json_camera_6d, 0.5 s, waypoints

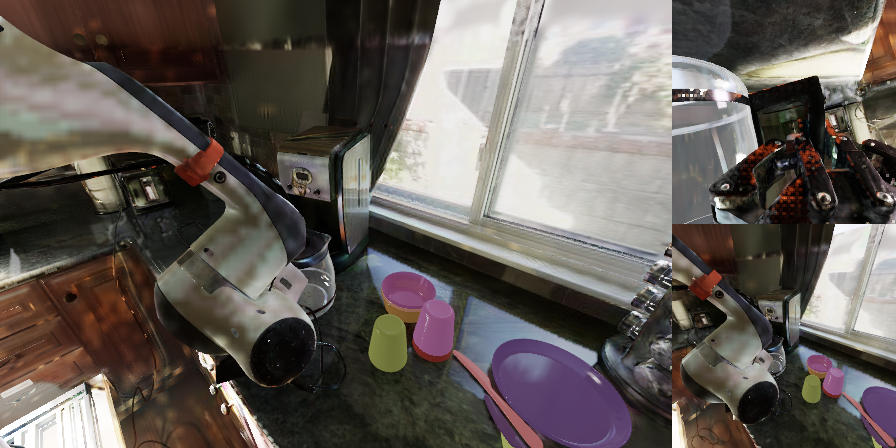R -200 142 577, -44 5 90, -90 1 -44, 18. Camera 491, -4 -88 -47
{"arm": {"position": [-0.200, 0.142, 0.577], "rotation": [0.031, 0.999, -0.039, -0.899, 0.011, -0.438], "gripper": 0.018}}

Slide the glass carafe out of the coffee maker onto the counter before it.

{"arm": {"position": [-0.192, 0.163, 0.583], "rotation": [0.026, 0.999, -0.033, -0.898, 0.009, -0.440], "gripper": 0.000}}
